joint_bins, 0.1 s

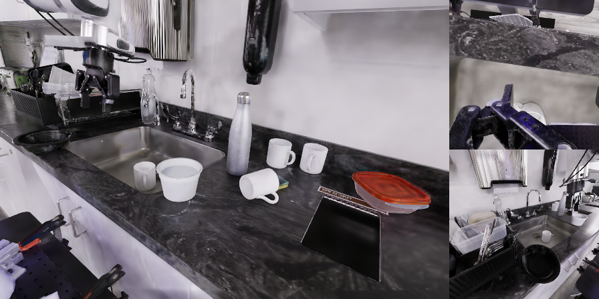R joints 11 -16 11 -138 7 109 11, 354 166 327, -22 -4 -98, -12 99 -1, 89. Camera 31 -470 490, 79 48 -38, 55 -83 8

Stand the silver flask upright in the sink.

121 131 120 137 122 124 118 254
